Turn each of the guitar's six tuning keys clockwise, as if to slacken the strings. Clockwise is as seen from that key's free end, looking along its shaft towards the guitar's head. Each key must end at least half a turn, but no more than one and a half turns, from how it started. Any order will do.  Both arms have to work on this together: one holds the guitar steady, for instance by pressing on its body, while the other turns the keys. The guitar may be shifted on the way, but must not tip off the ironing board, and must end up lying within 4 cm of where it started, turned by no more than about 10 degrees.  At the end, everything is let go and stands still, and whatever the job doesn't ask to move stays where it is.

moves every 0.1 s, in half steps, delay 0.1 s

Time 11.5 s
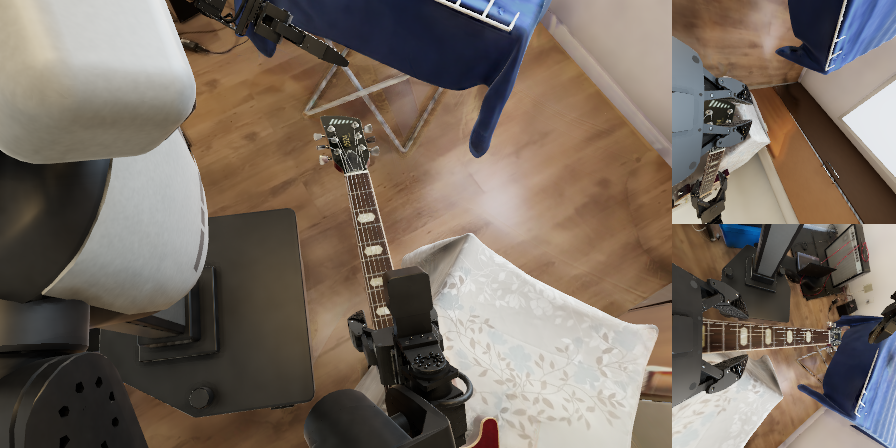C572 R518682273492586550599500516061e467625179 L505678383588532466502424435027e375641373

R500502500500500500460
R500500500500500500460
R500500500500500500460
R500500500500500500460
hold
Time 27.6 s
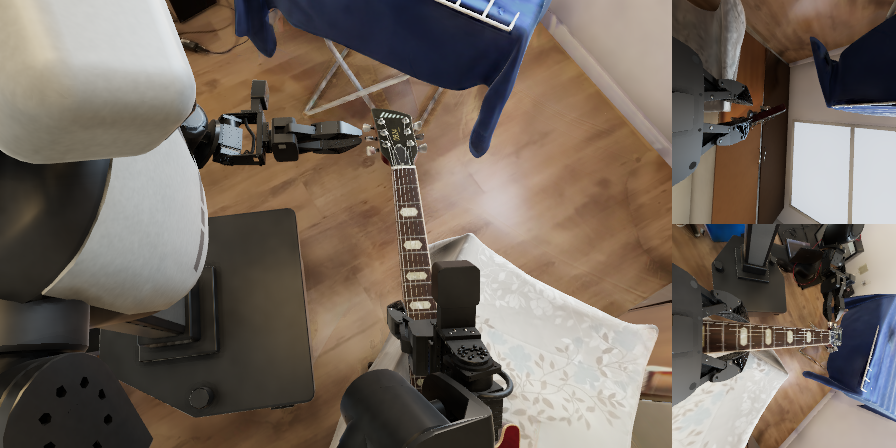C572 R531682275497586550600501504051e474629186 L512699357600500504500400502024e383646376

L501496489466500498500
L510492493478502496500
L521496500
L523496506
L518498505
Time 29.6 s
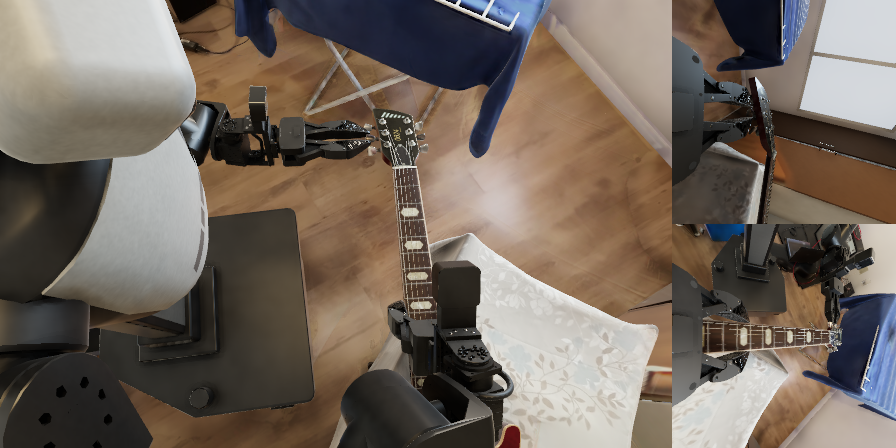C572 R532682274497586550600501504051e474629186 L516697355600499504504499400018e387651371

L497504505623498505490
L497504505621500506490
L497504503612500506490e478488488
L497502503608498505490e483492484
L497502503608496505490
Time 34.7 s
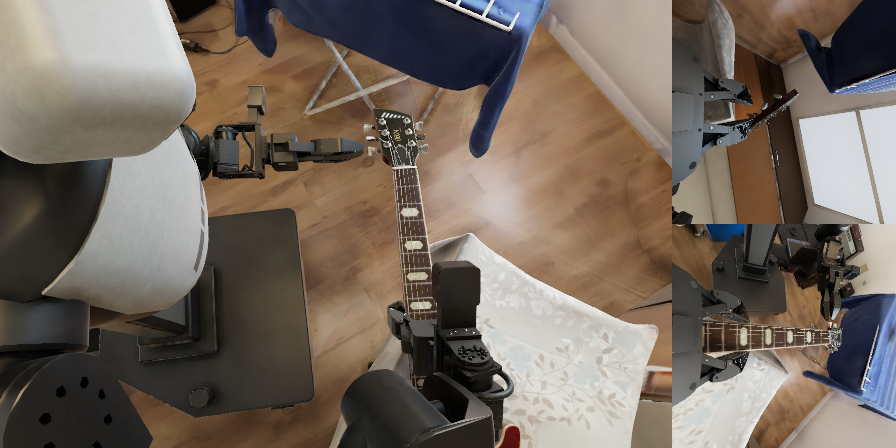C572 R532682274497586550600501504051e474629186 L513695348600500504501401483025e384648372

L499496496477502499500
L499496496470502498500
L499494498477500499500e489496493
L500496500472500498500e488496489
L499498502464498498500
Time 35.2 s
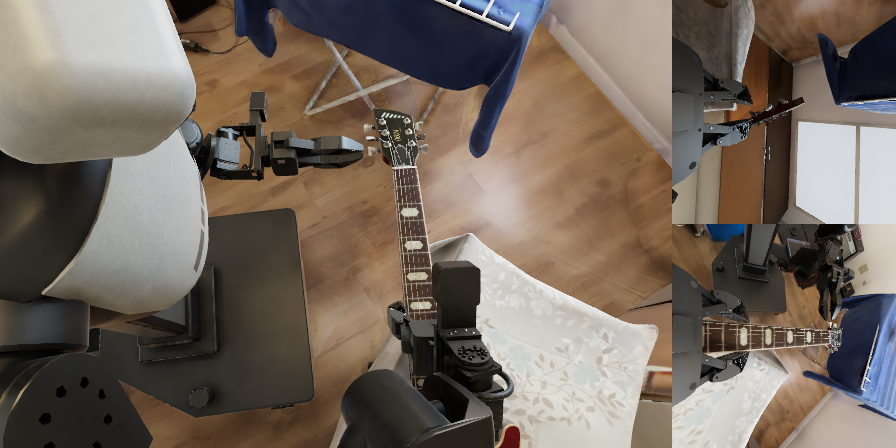C572 R532682274497586550600501504051e474629186 L513695347600500503500400508025e383647372

L499498504479498498500
hold
hold
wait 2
L500500500517500501500
L502502499534500502500
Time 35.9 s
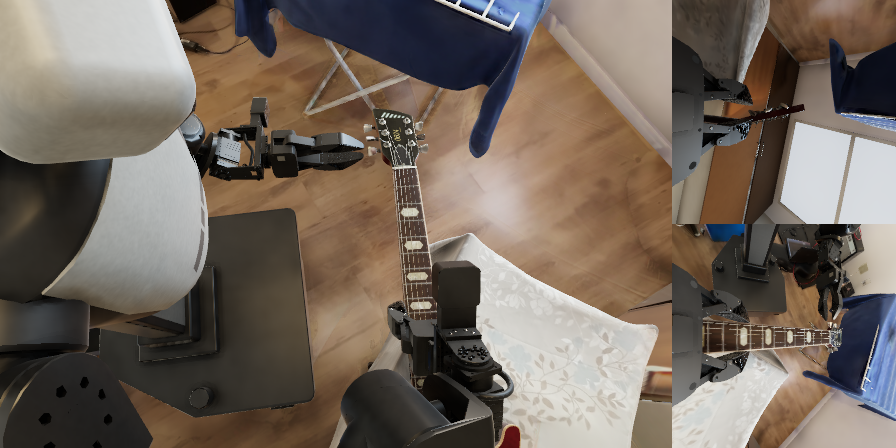C572 R532682274497586550600501504051e474629186 L513694348600499504499401512025e382647372

L501504498538500503500
L501502498538500501500
L508500498534500500500
L514502498528500502500
L516500499523500501500
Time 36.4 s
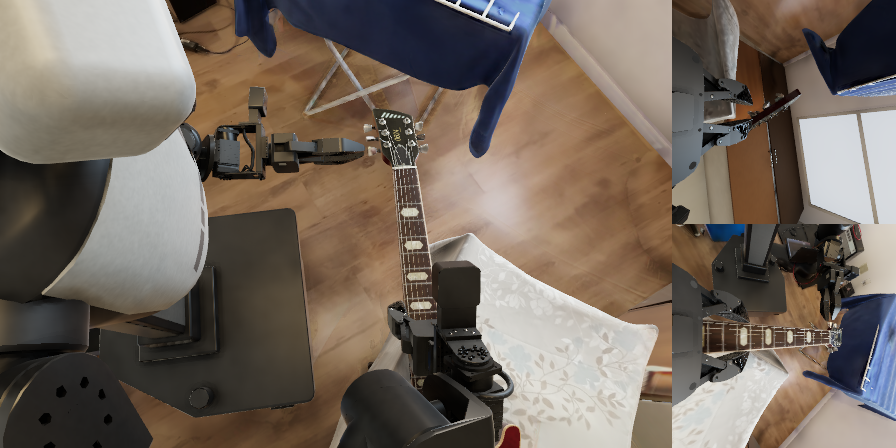C572 R532682274497586550600501504051e474629186 L514695347600500504501402479025e383648370

L510500499515500500500
L508500500521500500500
L510502499530500502500
L510502499523500501500
L506500498523500501476
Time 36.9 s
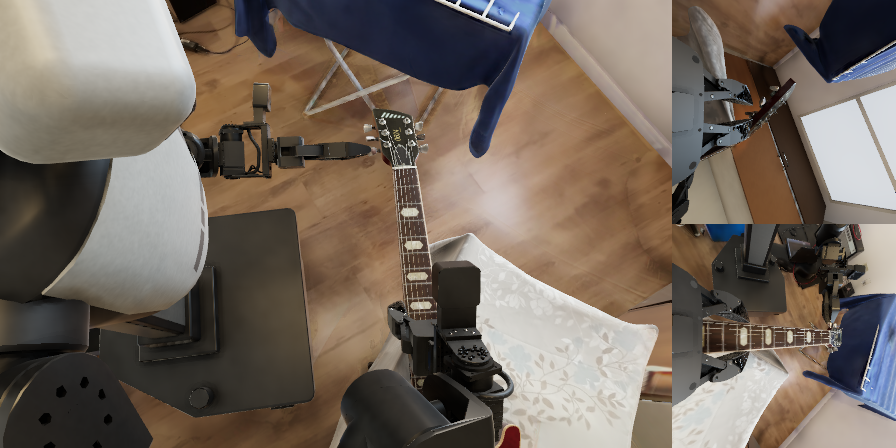C572 R532682274497586550600501504051e474629186 L516695348600500503501409460025e386650369

L502500499530500502476
L502502499565498502484
L501504502599498504494
L501506502608498505494
L501506502612498504494
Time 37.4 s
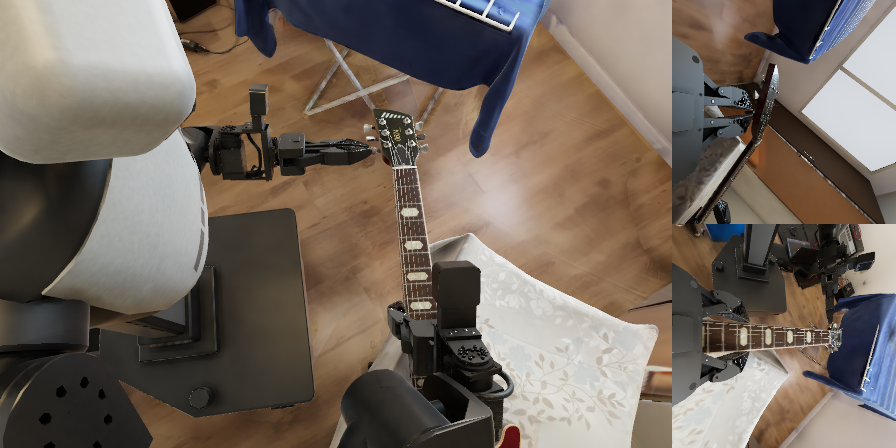C572 R532682274497586550600501504051e474629186 L517694347600499504503452412007e387651369

L501506504616500505494
L499506504618500505494
L499504504616500505494e477486501
L497504505612498506494e477486494
L497504505608496505494
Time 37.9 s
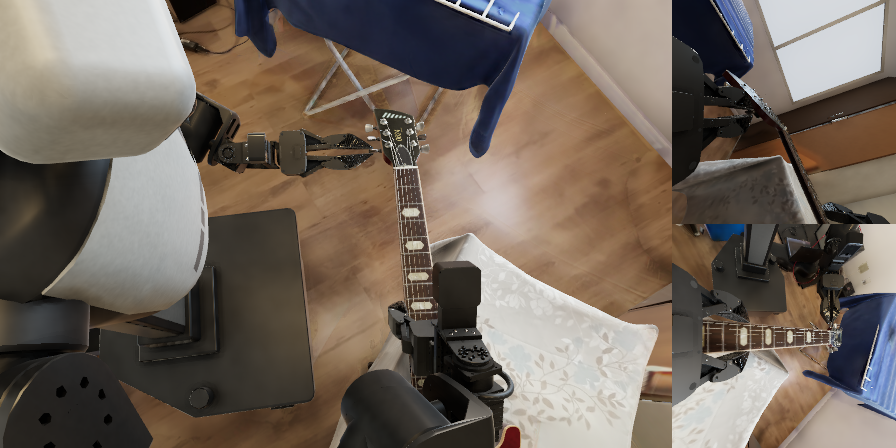C572 R532682274497586550600501504051e474629186 L517694347600498503503554416007e385649370

L497504503608498505494
L497504503608498505494
L497504503606496504494
L497504503606496504494
L499504502607498504494
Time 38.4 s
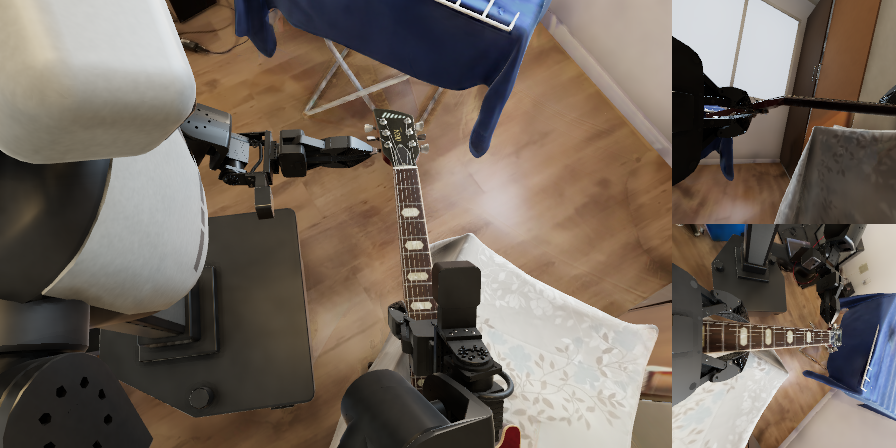C572 R532682274497586550600501504051e474629186 L517694347600499503501600503007e384649368

L499504502606498504494e525514507
L499504502607498504494e529514512
L499504502607498504494
L499504502610498505494
L501504502566500503518
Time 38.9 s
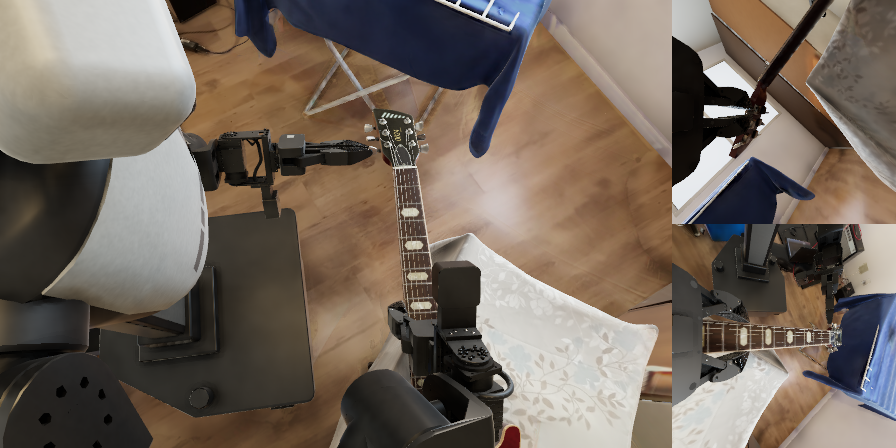C572 R532682274497586550600501504051e474629186 L517694347600499504497552585007e388652368

L501504504521500500518
L499504502502500499515
L500500500500500500507
hold
hold
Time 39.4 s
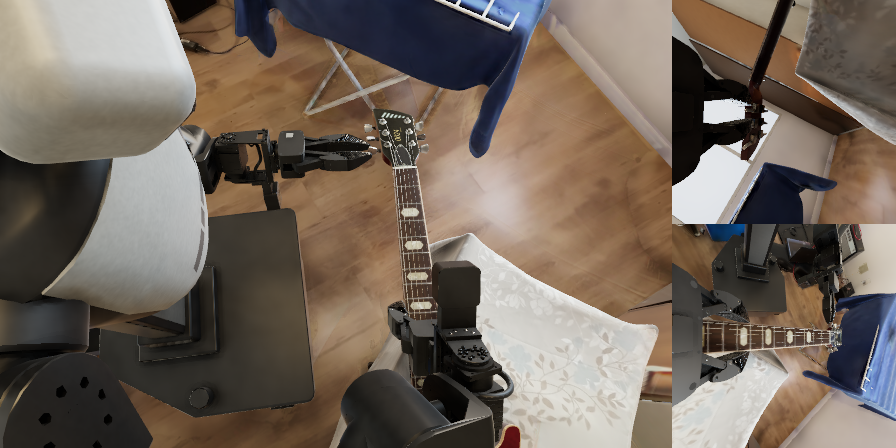C572 R532682274497586550600501504051e474629186 L516695348600500504497544590024e388652368

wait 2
L498498499487500500500
L494500500475500499500
L492498494477502499500e504498513
L492500494479502498500e505498515
L494498493477502499500
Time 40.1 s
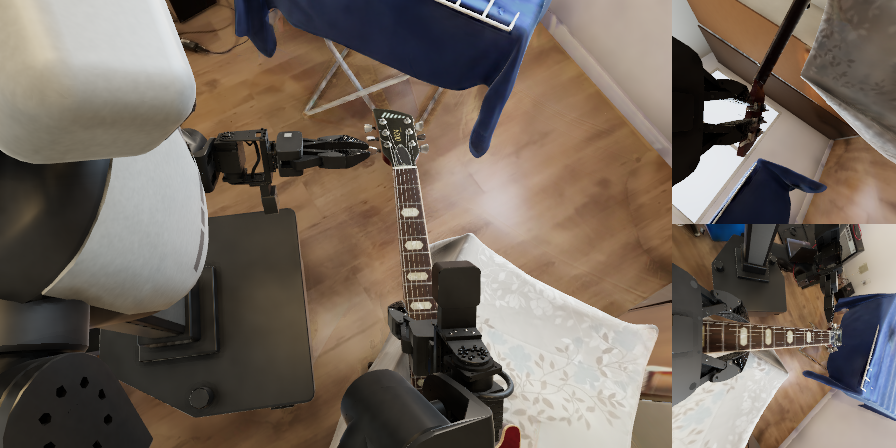C572 R532682274497586550600501504051e474629186 L515695348600500504497558581024e388652369

L494498493477502499500
L496496495485502498500
L495500497485500500500
L493500498479500500500
L493500496477502499500
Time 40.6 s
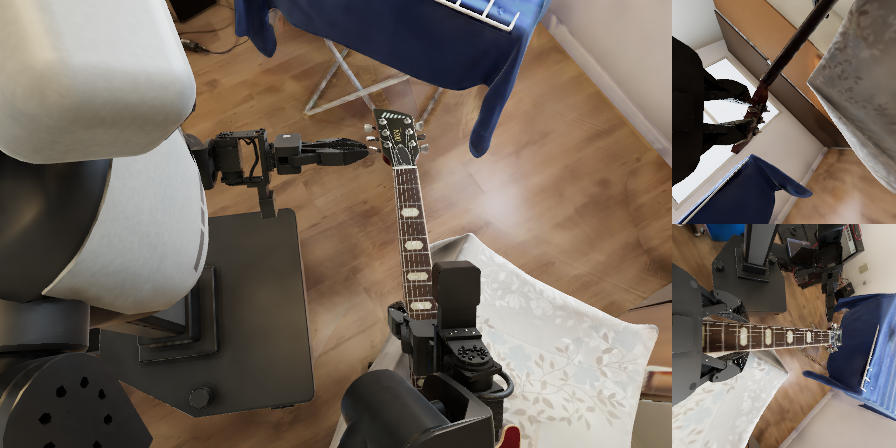C572 R532682274497586550600501504051e474629186 L514695348600499504498572569024e388651370

L494500495483502499500
L494500495481500499500
L493500496477500501500
L493500496475502499500
L495498497485502498500
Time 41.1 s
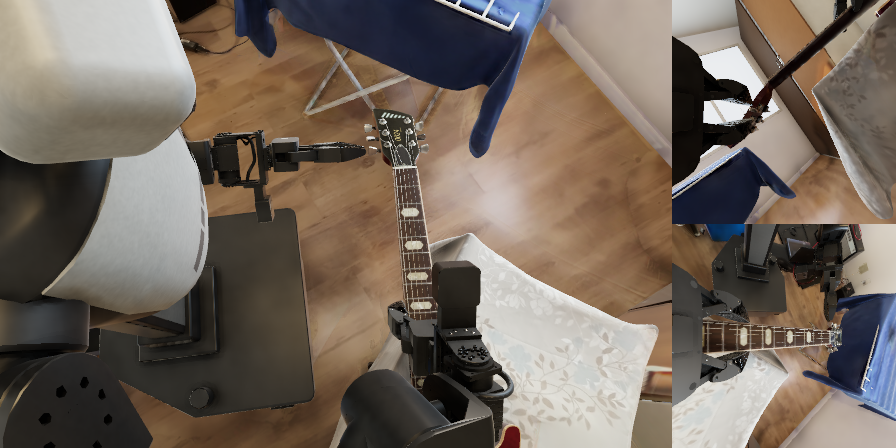C572 R532682274497586550600501504051e474629186 L513695348600499504499585553024e387650371

L497498497481500499500
L494500495471500500500
L494498495477502499500
L495500497475502499500
L496500499466500500500
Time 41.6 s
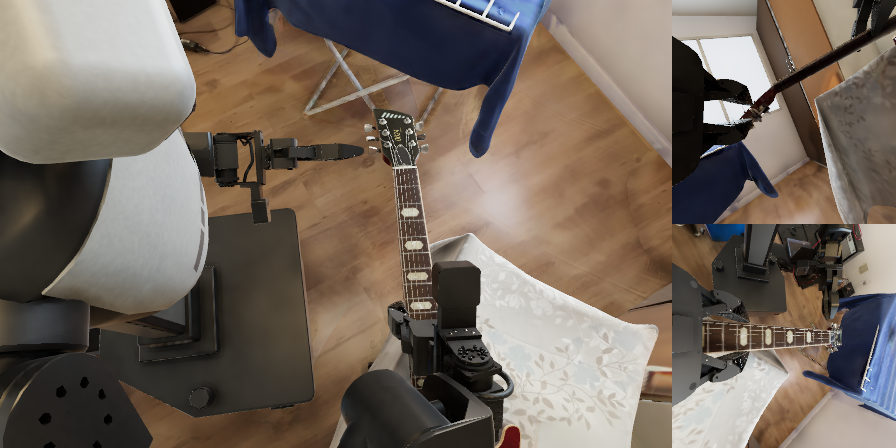C572 R532682274497586550600501504051e474629186 L512695347600500503499594534024e386649372

L498496499462500499500
L498498501462500497500
L501498502463500496500
L501498502462500499500
L498496501462500499500
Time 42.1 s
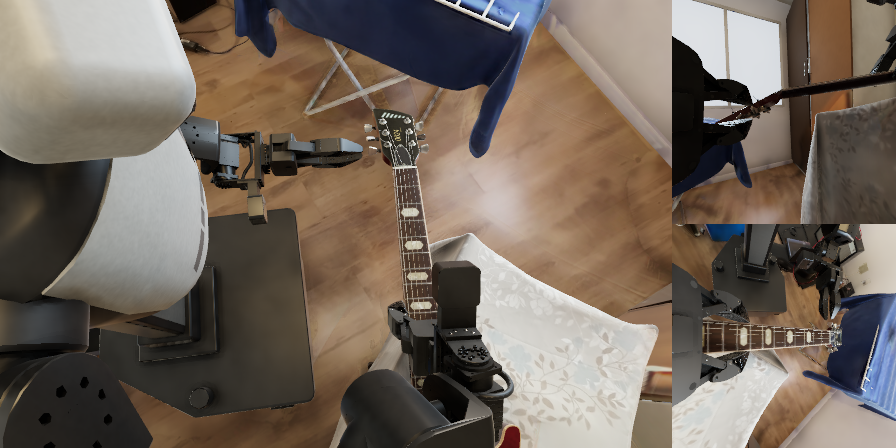C572 R532682274497586550600501504051e474629186 L512695347600500504500600499024e384648373

L498496501464500498500
L499498502464500498500
L499498504462500497500
L499498502462500499500
L499500502464500498500
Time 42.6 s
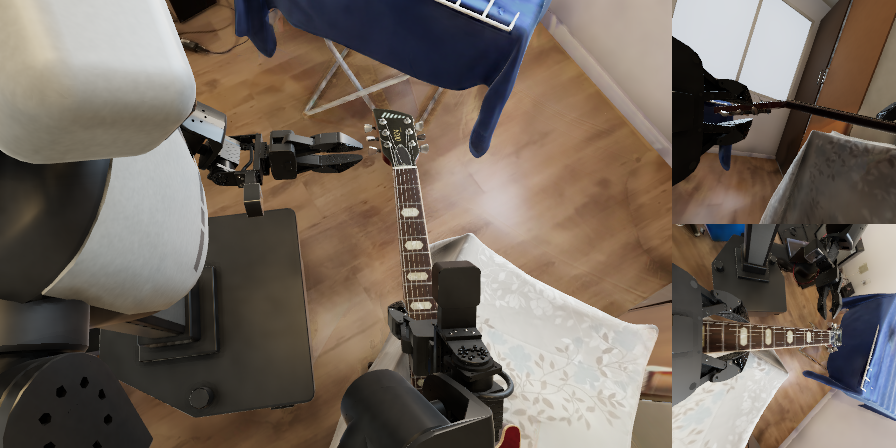C572 R532682274497586550600501504051e474629186 L512695347600500504502593464024e383646375

L499498502462500499500
L499502504462500499500
L499502502480500497500
L499504502
hold
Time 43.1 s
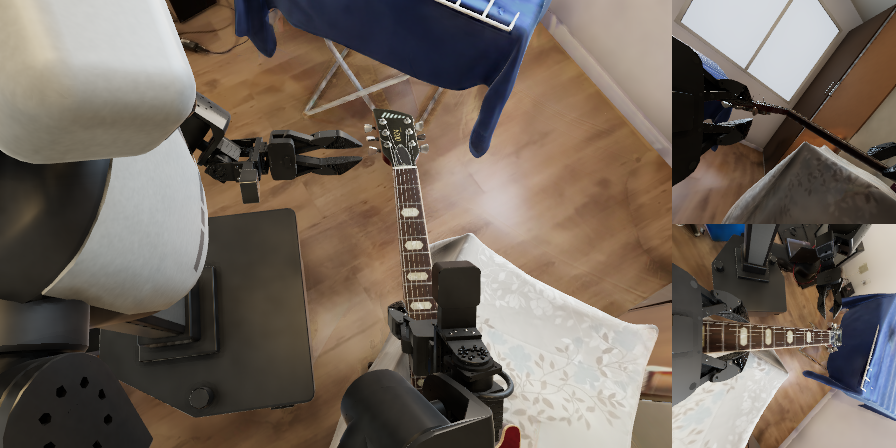C572 R532682274497586550600501504051e474629186 L512695347600499504503582443024e383645378

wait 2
L497492503499510511500
R498500501 L493484504499518519500
R494500500 L488476510502520520500
R492502500500498500490 L486478508501520523500
R485502500500494500490 L482478510501518523500
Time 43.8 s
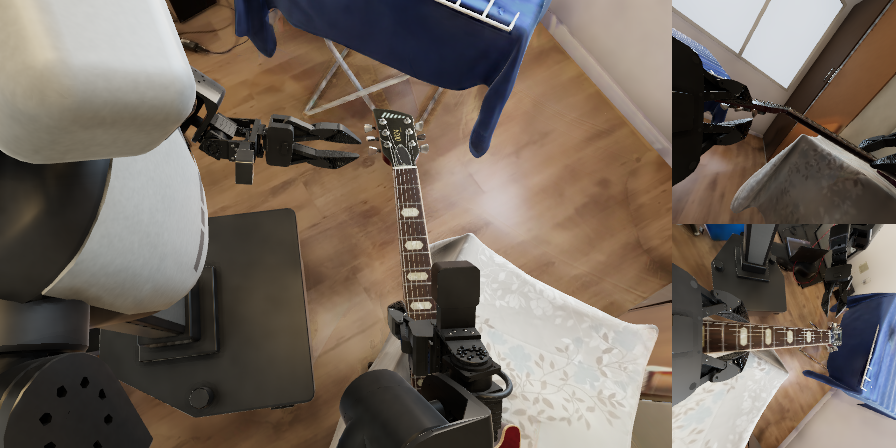C572 R532682274498586550600501504051e474629186 L510692348598515490482581444024e381637387

R481502499501494502490 L480476510502518520500
R483502499 L485484506502510512500
R481502499501496502490 L485486506502508512500
R477502499499494502490 L476490505499512519500
R479502498 L483486507500512513500
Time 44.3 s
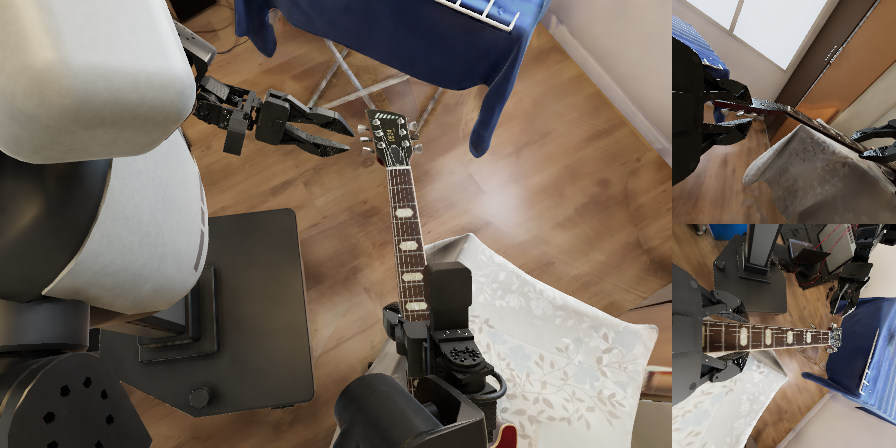C572 R529682274497586550600500507051e472629184 L506688349593530479463577447024e379626398

R477502499501494502490 L481486508502510512500
R473502500501494502490 L476488505501512518500
R477502499499494502490 L480488504500510515500
R475502499499494502490 L481486508502510514500
R472502498501492502490 L475488507501514518500
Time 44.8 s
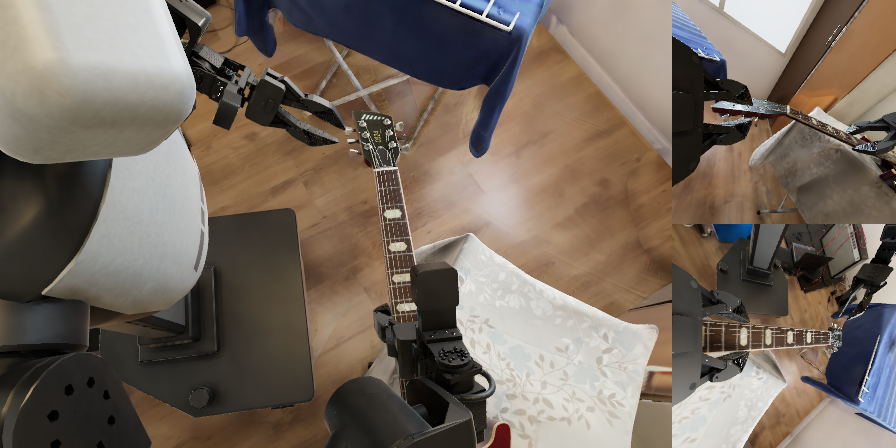C572 R525682274495587550599500510051e471628183 L501686351586542470449571452024e379614405

R475502499501494502490 L485486506502510512500
R475502499501494502490 L486488508502510514500
R470502498501492502490 L477488507502514520500
R468502497499492502490 L480482510502516520500
R468502497499492502490 L483484511502516520500
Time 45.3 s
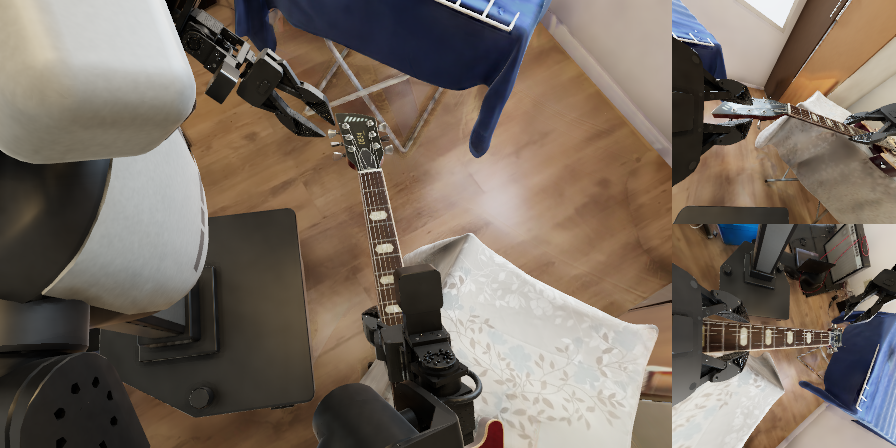C572 R521682273493587549599499515051e468627181 L495683352573555460432561459024e379605409

R466502498501492504490 L483486513501516518500
R465502496501492504490 L484486511501516518500
R465502496499492502490 L485488513504514520500
R467502495499492502490 L486488510504514520500
R467502495501490502490 L488490508502516520500
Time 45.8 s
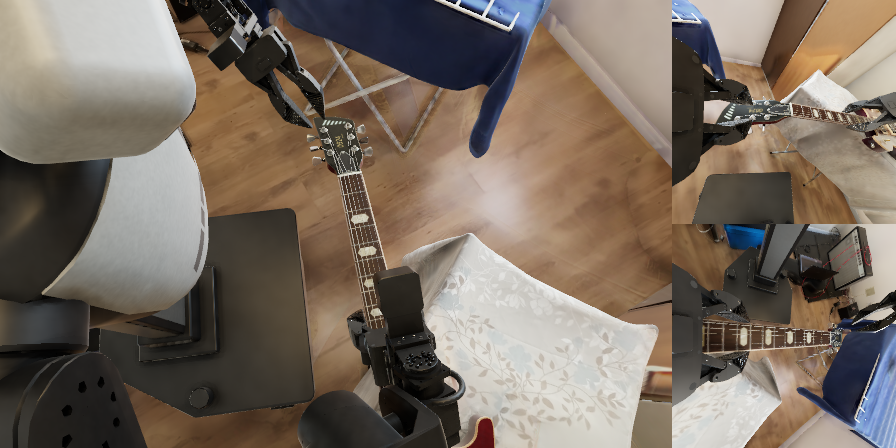C572 R515682272490587549598500521051e466624178 L490680354555568452417547471024e380600411

R467502495501490504490 L490492507502516520500
R467502495499492502490 L493492511503516518500
R465502496499492502490 L492494509503516518500
R465502494501492504490 L492498509504516520500
R467502493501492504490 L492498507504516520500
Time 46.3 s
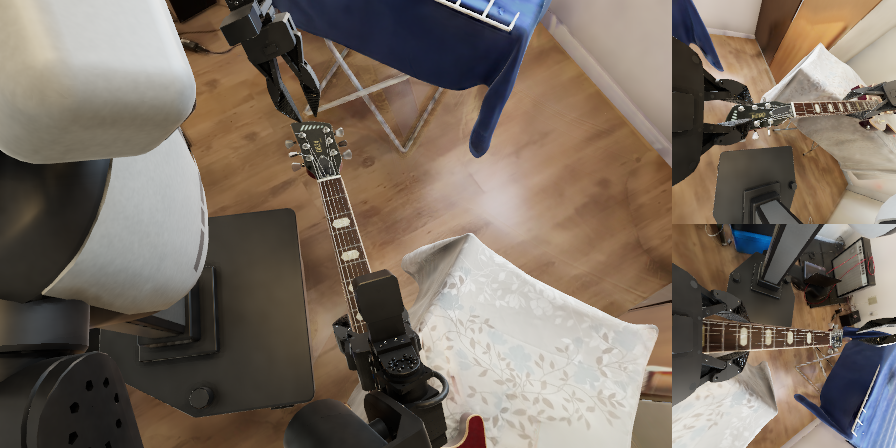C572 R509682271487587548596500527051e463622175 L486679355533577446406530485024e387599416

R467504493499492502490 L493500506501516518500
R467504493499492502490 L491502505501516518500
R467502493501490502490 L490504503504518520500
R464502492501490504490 L490504501504518520500
R466504491499492504490 L492506500502518520500
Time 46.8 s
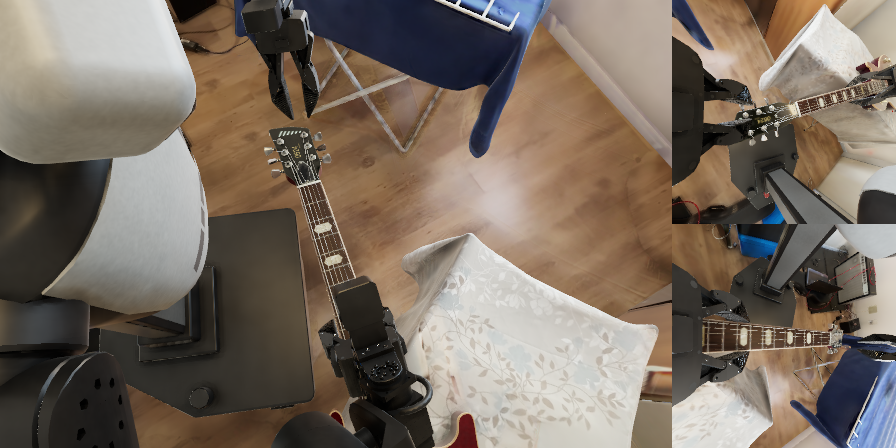C572 R503682269484586548595499533051e461618172 L483680356510582444401512501024e400598422

R466504491499492502490 L489508499502516520500
R464502492499492502490 L487510498504516520500
R464502490499492504490 L484510496502518520500
R466504489499492504490 L484512494502518520500
R466504491499492504490e487486491 L482514495502518520500
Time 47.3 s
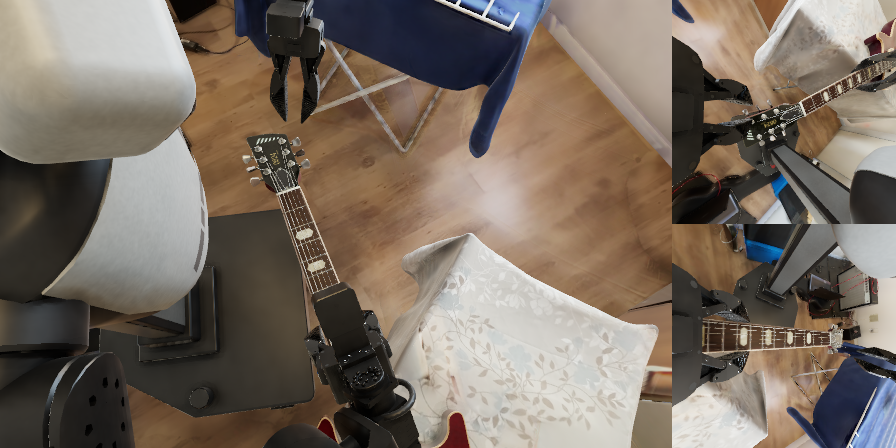C572 R498682267482587546593499538051e458613170 L480682355487583446401494516024e417595426

R466504489499492504490 L479516492502518520500
R464504490499490504490 L479516492504518520500
R463504488499492504490 L476518488504520520500
R466502489499492504490 L475518487502518520500
R472504491499494504490 L481512493502512512500
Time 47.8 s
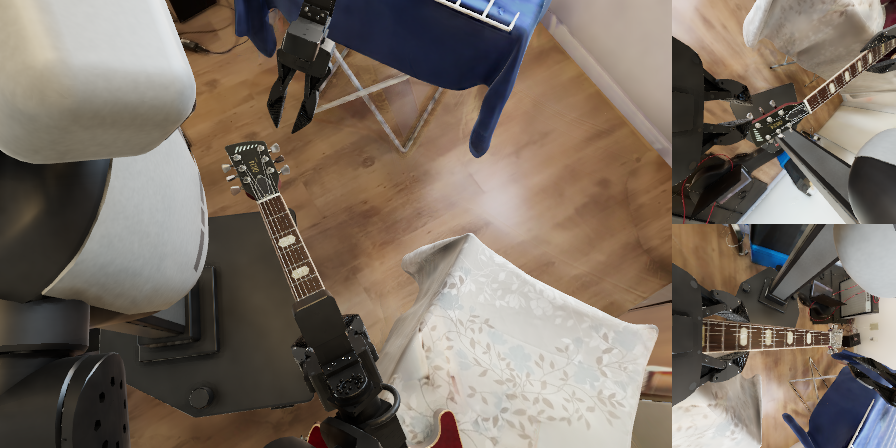C572 R493682265479587545590499543051e457608168 L475686352464580451408478531024e434592427

R475504493499494504490 L482512495502510512500
R470504490499494504490 L476516490501514516500
R472504491499494504490 L479514492502512514500
R472504491499494504490 L479514492502512512500
R472504490499494504490 L476514488502514514500
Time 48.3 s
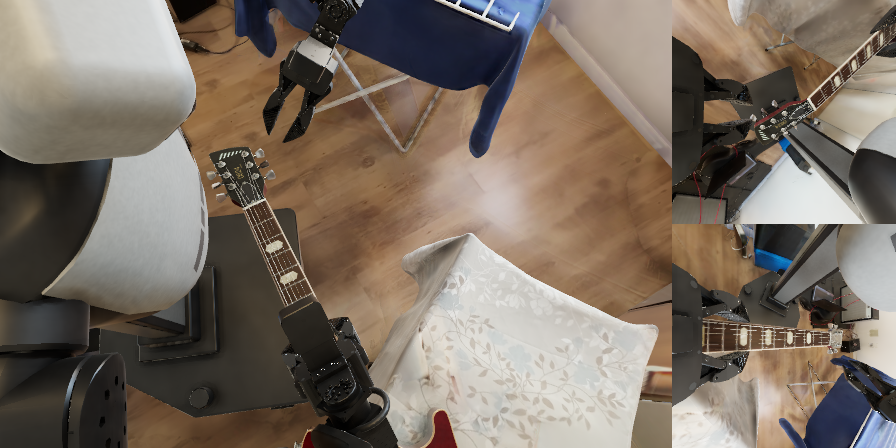C572 R490682263477587545588499547051e456602166 L471688350452576456414469540024e446591424

R472504490499494504490 L476514488502512514500
R474504489499494504490 L476514488502512514500
R472504490497494503490 L473514487502514514500
R474504489497496503490 L475514487502514514500
R474502489499496504490 L476514488500512515500
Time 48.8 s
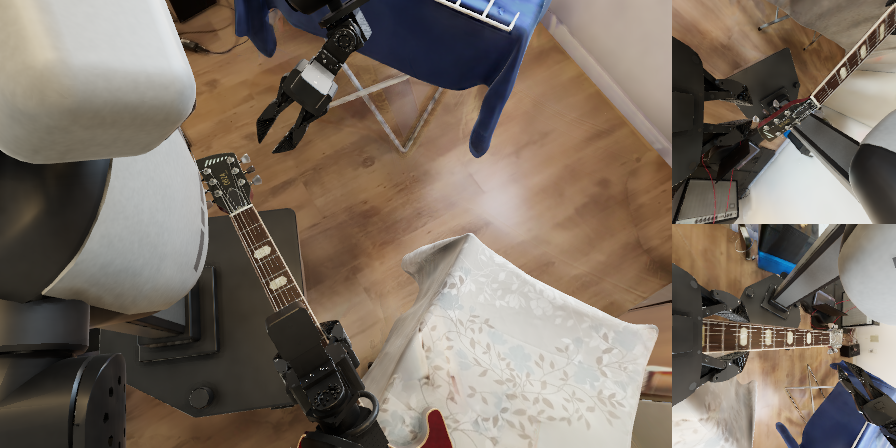C572 R486682262476587543587499550051e457596165 L465692346439571464423459549024e458592420

R474502489499496504490 L478512488502512512500
R479504492499496504490 L480512489501512510500
R481504493499496504490e502490499 L485508490501510510500
R481504493 L485508492501508510500
R481504493 L487508491500510508500e522518483
